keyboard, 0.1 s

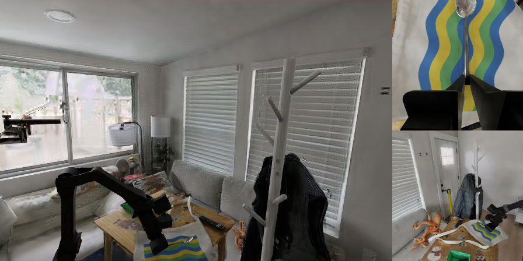R -128 606 731, 33 93 15, 43 0 -90, 6. Camera 653, 1 15 99, 100 -4 0

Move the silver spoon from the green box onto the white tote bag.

> r1 s1 x6
